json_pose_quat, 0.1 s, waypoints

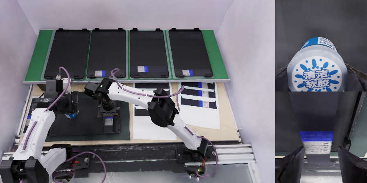R 185 110 46, -1 1 -100, -3 -100 -1, 52. L 226 299 106, 50 -2 -86, -3 -100 0, 67. Camera -180 19 963, 49 -6 -87, -6 -100 3
{"right": {"position": [0.185, 0.110, 0.046], "rotation": [0.003, -1.000, 0.017, 0.005], "gripper": 0.052}, "left": {"position": [0.226, 0.299, 0.106], "rotation": [0.005, 0.965, -0.015, 0.261], "gripper": 0.067}}

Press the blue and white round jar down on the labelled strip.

{"right": {"position": [0.198, 0.108, 0.034], "rotation": [0.004, -1.000, 0.010, 0.004], "gripper": 0.046}, "left": {"position": [0.227, 0.299, 0.107], "rotation": [0.002, 0.966, -0.014, 0.258], "gripper": 0.061}}
